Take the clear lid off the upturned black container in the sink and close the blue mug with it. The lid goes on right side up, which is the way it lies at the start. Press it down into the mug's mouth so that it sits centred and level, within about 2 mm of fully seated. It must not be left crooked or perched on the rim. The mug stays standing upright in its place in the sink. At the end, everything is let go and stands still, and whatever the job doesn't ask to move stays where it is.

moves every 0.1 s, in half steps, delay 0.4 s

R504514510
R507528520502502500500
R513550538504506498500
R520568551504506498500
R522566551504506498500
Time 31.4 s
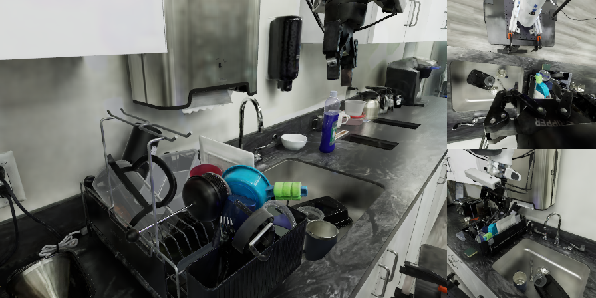C521 R561524404496596471440475424084e633446328

R526570555506506496500
R526570559508508496500
R528574561508508496500
R524558549506506496500
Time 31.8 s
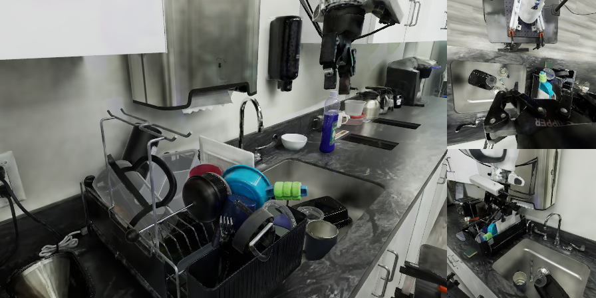C521 R562532409495596472437476427084e632446330

R524560549506506496500
R524562553508508496500
R526570559510510496500
R524560549508508496500
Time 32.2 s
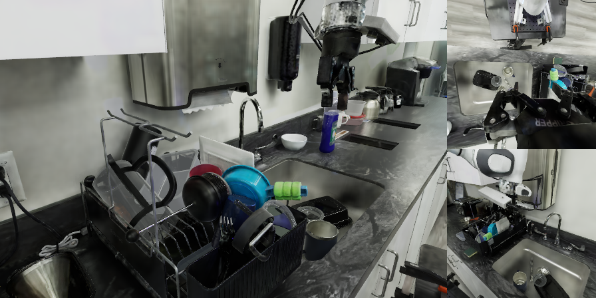C521 R565542417495597475433479429084e628446334

R526562551508508496490
R524564553508510496490
R526572559510512496492
R522560549508510496500
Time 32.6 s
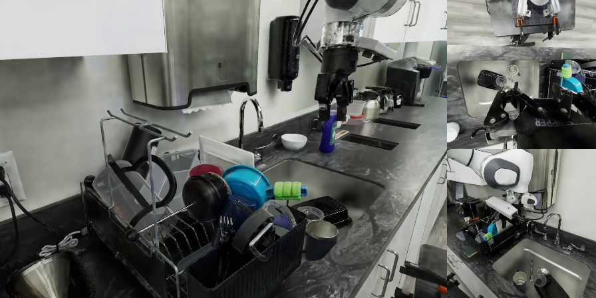C521 R567552424495598479428482433084e624446337

R520562549506510496490
R520564551506512496490
R520570557508514498492
R516558549506512498500
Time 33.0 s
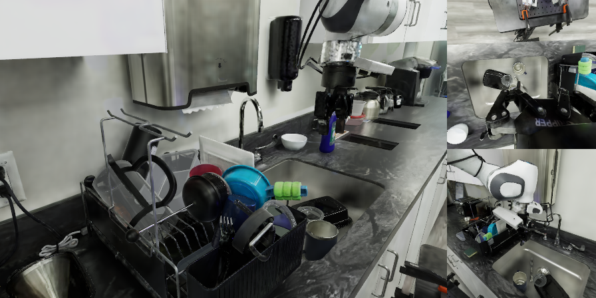C521 R571561431496599484425486436074e620447342

R516562549506514498490
R516564553508514498490
R518570561508516498491
R516558551506512498500
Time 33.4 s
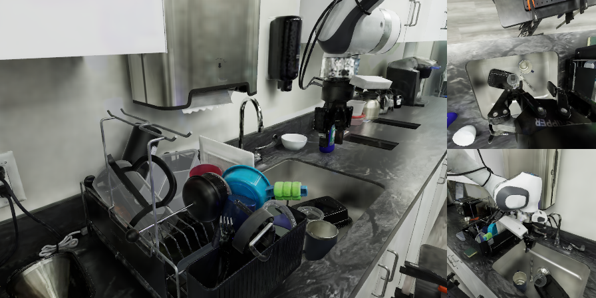C521 R574571438497599488421491439064e615449347

R516560555506512498490
R514562560506512498490
R516568569508514498490
R514558558506510498500
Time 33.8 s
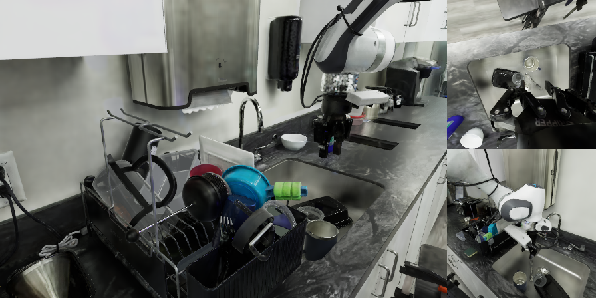C521 R576581444498600492417494444054e610452353

R514564560506508498491
R514566562504508498491
R514574566506508500491
R510560556504506500500
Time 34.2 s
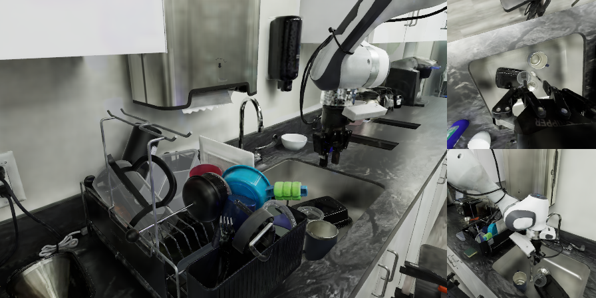C521 R579590451499600496414497450044e605456359

R508568550504504500491
R504574548502504500491
R504580548502504502494
R503584544
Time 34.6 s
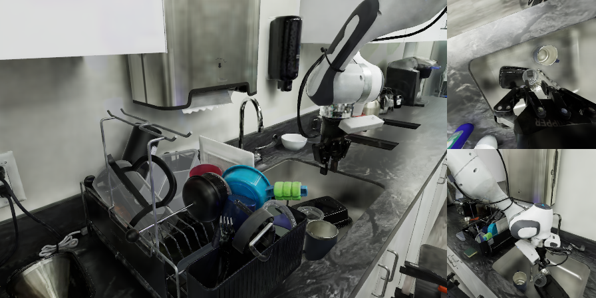C521 R582599458500600498411499454034e600462366

R503580538
R499572534
R497558530
R495542526
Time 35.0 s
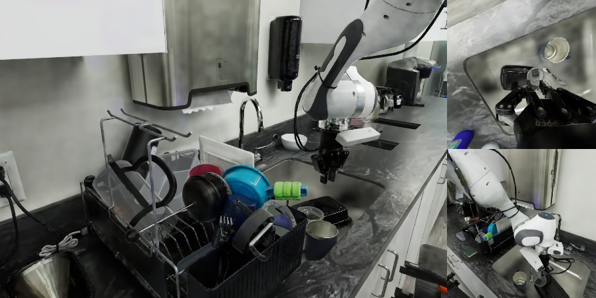C521 R584610462501600499410501456025e596468373

R493532522
R493526518
R493524516
R494522514
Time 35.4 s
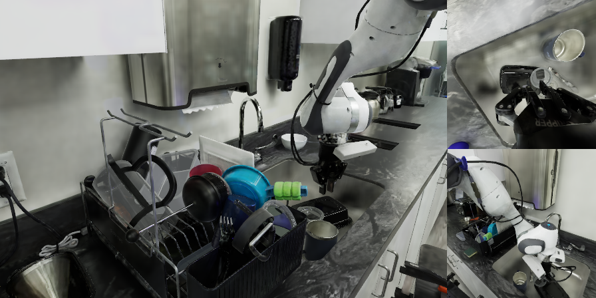C521 R585619465502600499410501456026e594475379

R496522514
R496522514
R496520514
R494514514
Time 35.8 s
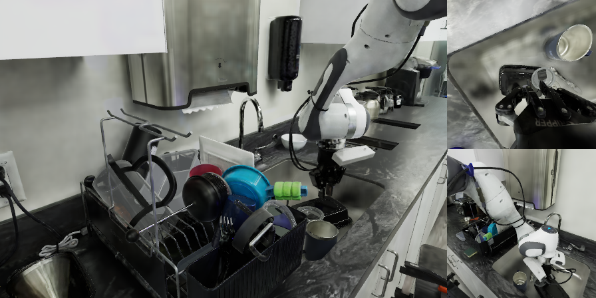C521 R584623465502600499410501456026e593477381

R494508514
R494504512
R494502512
R496502512
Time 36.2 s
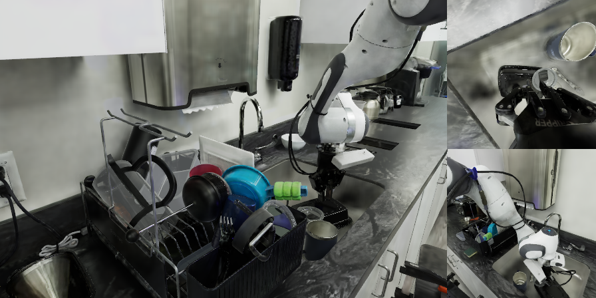C521 R585625465502600499410501456026e592479382

R496502510
R498502506
hold
hold
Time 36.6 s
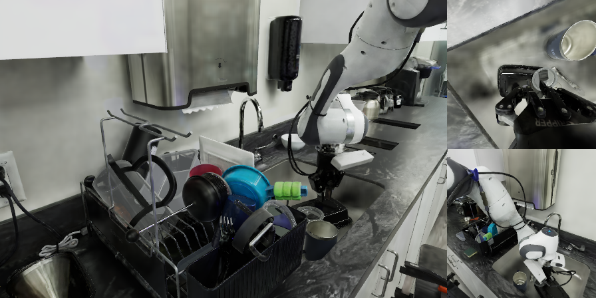C521 R584626466501600499410500456026e593480383

hold
hold
hold
hold
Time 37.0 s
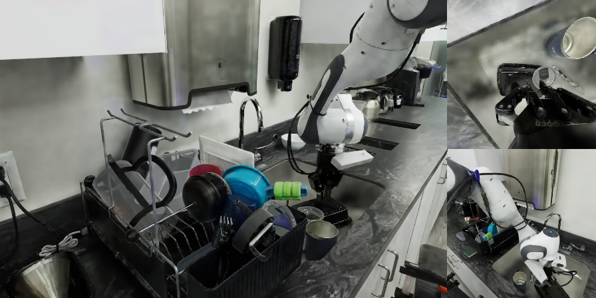C521 R584626467500600499410499456026e593480383

R492514508500492500500
R483528517502486500500
R479544517502480500500
R483552515500478498500
R490544512500482498500
R498538510500488498500
R502530508500492498500
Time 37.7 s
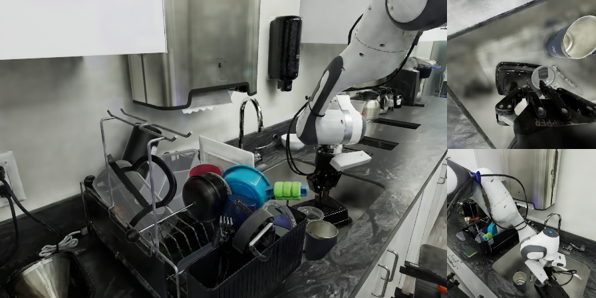C521 R582628468499600500413499451026e592482385

R504524506
R504520504
R502518502
R502516500
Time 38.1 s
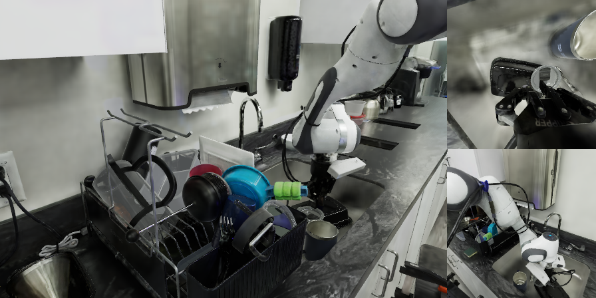C521 R580634469500600500416499446026e591486387

R502516498
R504516496
R504512496
R504510496
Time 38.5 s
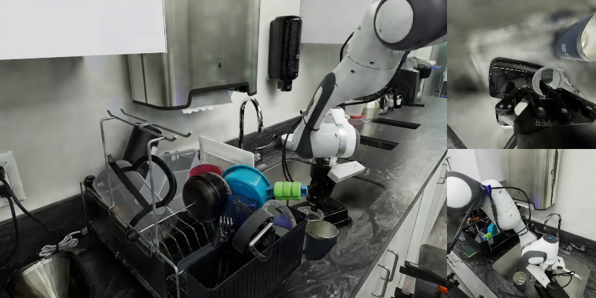C521 R580638469500600499417500445026e591489388

R504510496
R504510496
R504510496
R504510496
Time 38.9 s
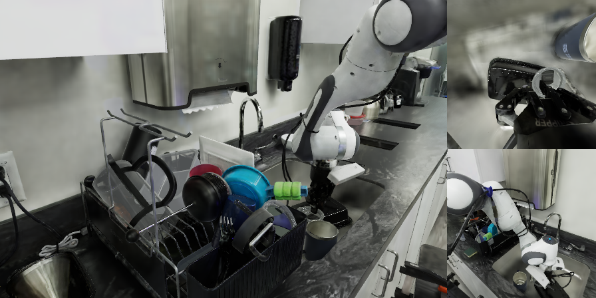C521 R580639468500600500417499444026e591490389

R504510496
R504508496
R504508496
R504508496
R504508496
R504508496
R504508496
R504508496
R504508496500500500474
R504508496500500500474
R504508496500500498477
R508510494500500498486
R506510492498500498492
R506510492498500498492
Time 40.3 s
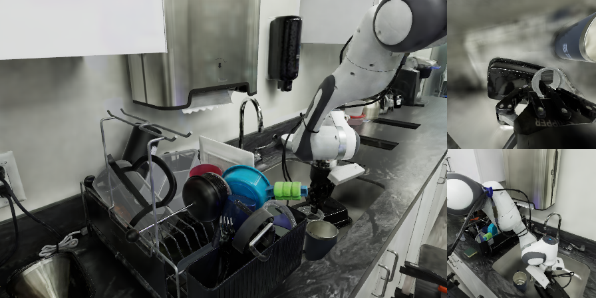C521 R580639469499600500417499444015e591489389

R506510492498500498492
R506510492
R506510492
R506510492
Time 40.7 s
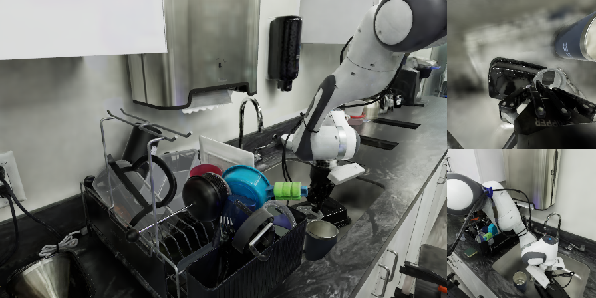C521 R580638469499600500417499444008e592489389

R506510492
R506498492
R506484492
R506458492494500496493
R506432490490500494493
R507406480480500489493
R501382472474502485493
R496382454473502483493
R494390436473504481493
R496418438478504485493
R500442450486504488493
R505458460490504490493
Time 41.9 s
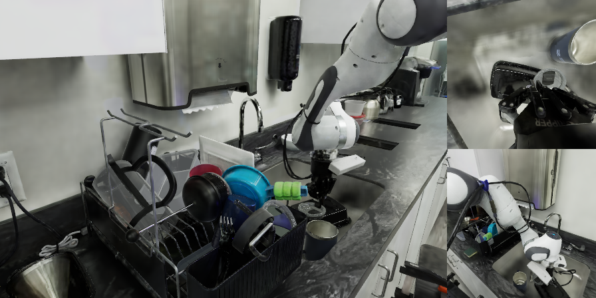C521 R581631466503600491418498443008e591486387

R511464462492504492493
R511462464494506492493
R509460468494506492493
R507458474496504492493
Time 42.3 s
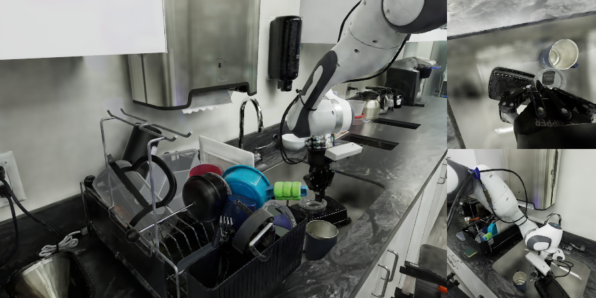C521 R579624460508598482418496443008e590481383

R505458478498504494493
R507458482498504494493
R507460482498504494493
R509460484498504494493
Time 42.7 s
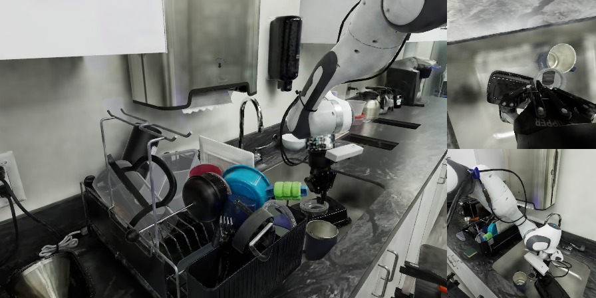C521 R580624457509597479418496443008e590481382

R507460484498504494493
R504464486
R500474488
R502488492
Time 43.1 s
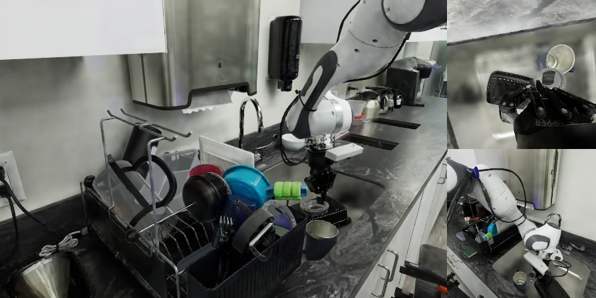C521 R580623457510597479418496443008e590480381

R502498496
R502506500
R502508504
R500506506
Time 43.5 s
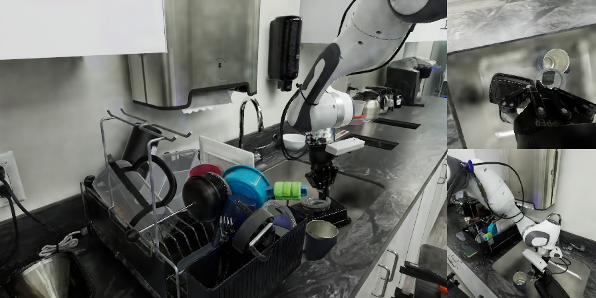C521 R580618455511597479417497444008e590477379

R498506508
R498506508
R498506508
R498506508
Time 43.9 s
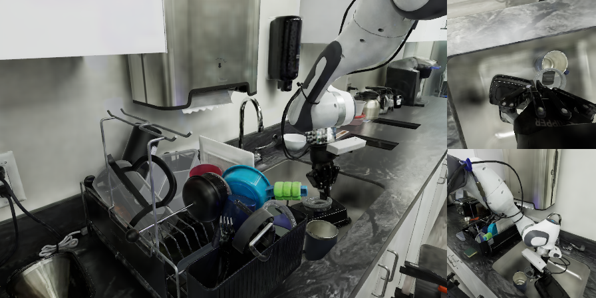C521 R581618454512597478417497445008e590477379

R498506508
R498506508
R498504508
R500504506
R500502504
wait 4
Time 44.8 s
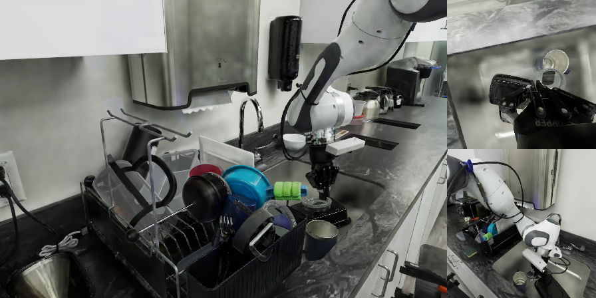C521 R580619455512597478417498444008e590477379

R503500472
R504500446
R505502422
R501500402
R497494398
R497492398
R497492406
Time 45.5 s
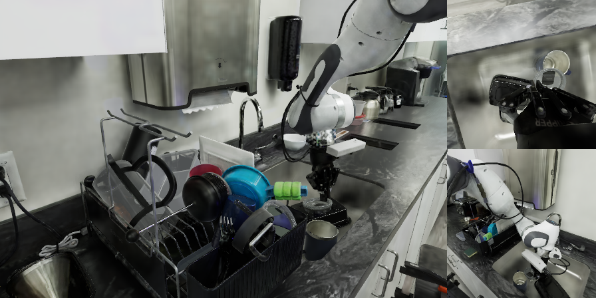C521 R581621452512597478417498444008e590477378

R499494412
R498500432
R498508450502504504493
R495510468502504504493
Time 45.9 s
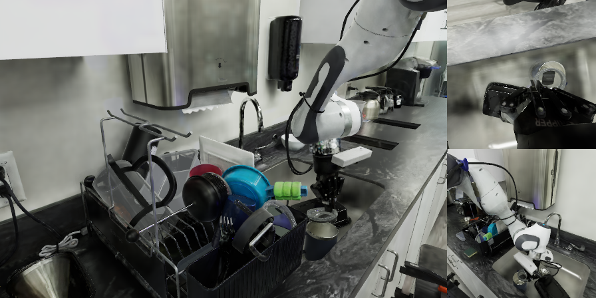C521 R582623441513597478418499443008e589474375

R495510478500504504493
R490508488500504504493
R488508494500504504493
R486508502
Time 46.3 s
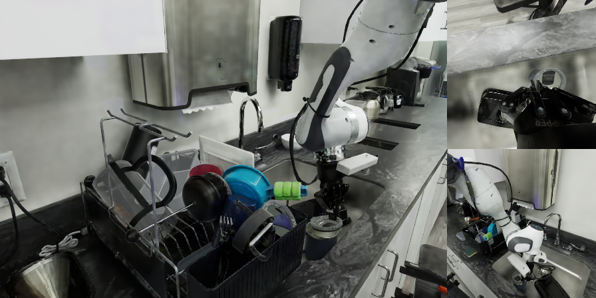C521 R582625435513597479418499443008e590472373

R486508508
R484508513502504504493
R483508515504504506493
R486506510504504506493
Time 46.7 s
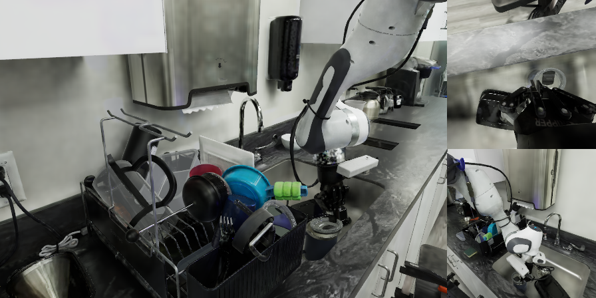C521 R582625434513597479418499443008e589472373

R486508506506504508493
R488508504510502510493
R490510500514502510493
R494510494518500513493
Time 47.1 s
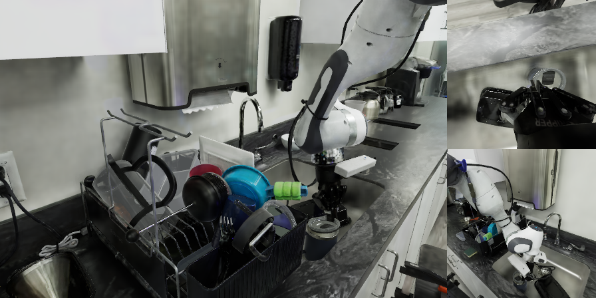C521 R581626437512597480417499444008e589473374

R498508486520500515493
R501506480520500515493
R507504474518500515493
R509502470518498515493
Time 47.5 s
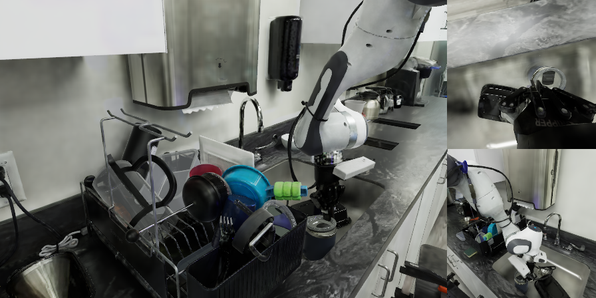C521 R579627439509599486417500445008e589473374

R507502470512498510493
R505500472506498506493
R505498474
R505500474
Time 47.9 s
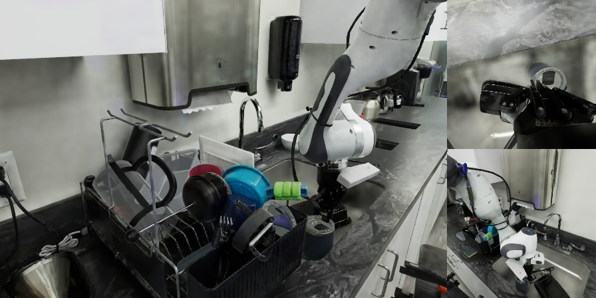C521 R579629440503600497417501445008e591472374

R505500474
R505500474
R505500474
R503500478
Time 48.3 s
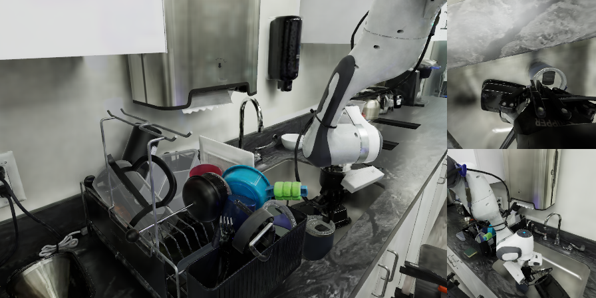C521 R579629440501600500417501445008e592471374

R502498486
R502500492
R500500496
R500500498
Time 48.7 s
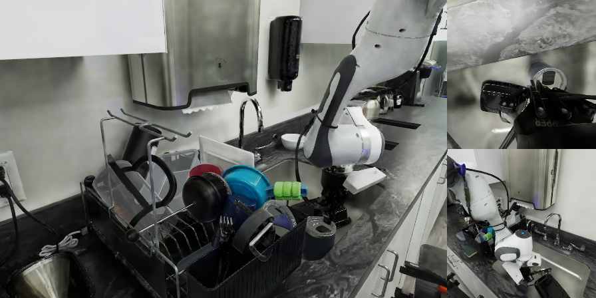C521 R579629438501600500417501444008e592471374

hold
hold
R500500500500500500515
R500500500500500500515
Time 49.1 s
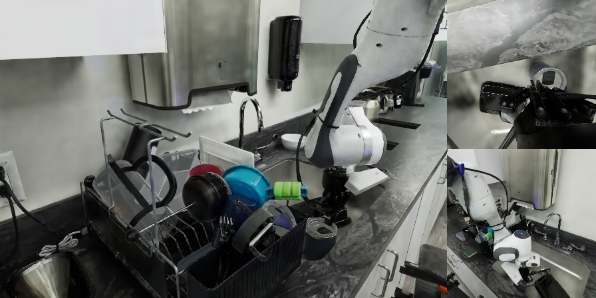C521 R580629437500600500417500444008e593470373

R500500500500500500514
R500498504500500500506
R498496508
R498496508
R498496508
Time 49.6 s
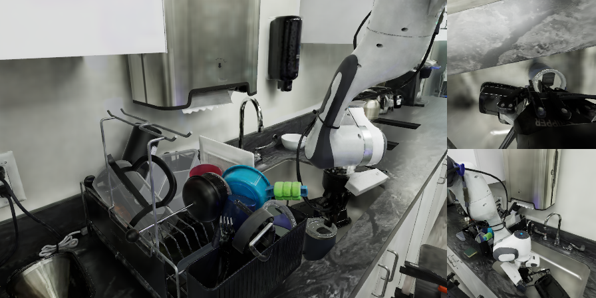C521 R580629436501600499417500444020e593470373

R498496508
R498496508
R498496508
R500496506
R500500506
R500504506
R500508504
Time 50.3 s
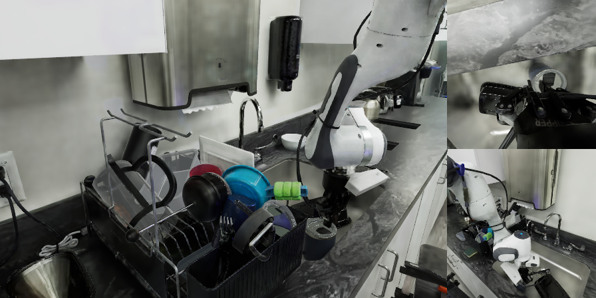C521 R579629436500600500417500444023e593470373

R500510502
R502514500
R502516496
R504518494
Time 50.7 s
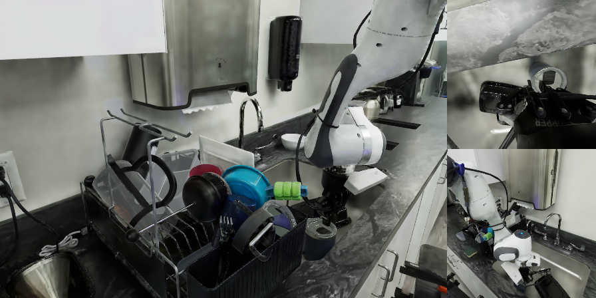C521 R579629437500600500417500444023e593470373

R504520490
R504520492
R502518492
R500516494
R500514494
R500514494
R500514494
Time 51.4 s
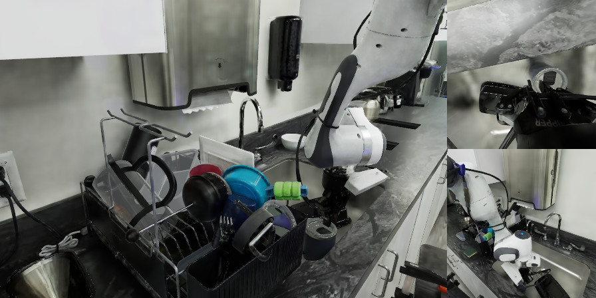C521 R580629437500600499417500444023e593470374

R500514496
R500514496
R500514496
R500514496
R500514496
R500514496
R500514496
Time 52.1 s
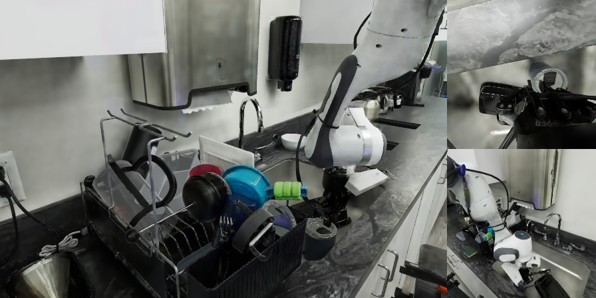C521 R580629437500600499417499444023e593470373

R500500496
R500486496
R500458494502500500507
R498430494502500500507
R490400488502500500527
R483376481500500500522
R471368469498502500540
R463368459498504500533
R463382455498504500535
R469398455498504498527
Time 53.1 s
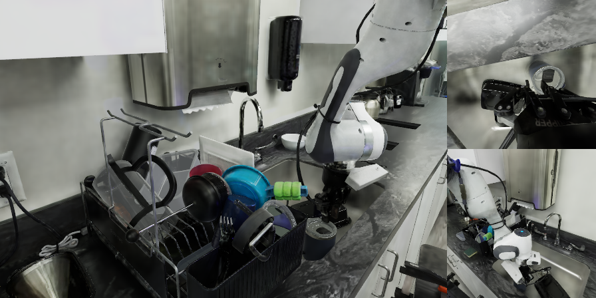C521 R579624437500600500418500443037e594467370

R485428463498506498519
R499454474500506498511
R509472482
R512482486
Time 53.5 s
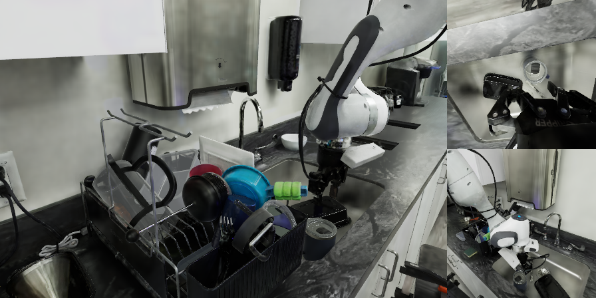C521 R572607434499600500418499442073e598458360

R510482488
R506482490
R502482492
R500484492
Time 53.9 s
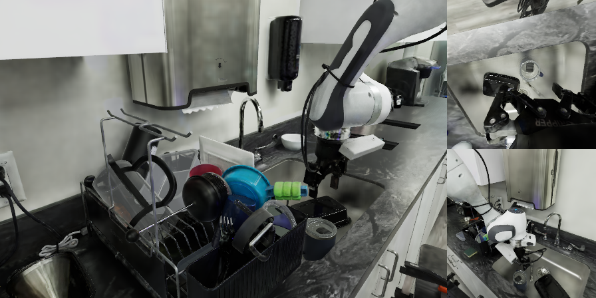C521 R571603432499600500418499443084e601455355

R500490494
R502496498
hold
hold
